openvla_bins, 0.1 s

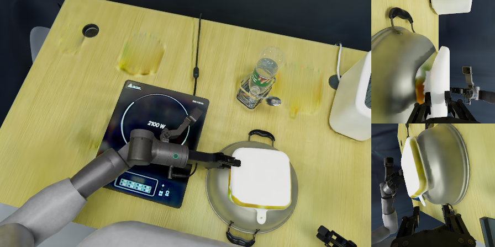R 335 269 705, -67 -47 58, 28 57 77, 40. L 129 109 776, 94 19 28, 33 -32 -89, 24. Camera 884, 0 -36 -93

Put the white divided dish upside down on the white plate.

128 128 128 128 128 128 142 128 128 128 128 128 128 61
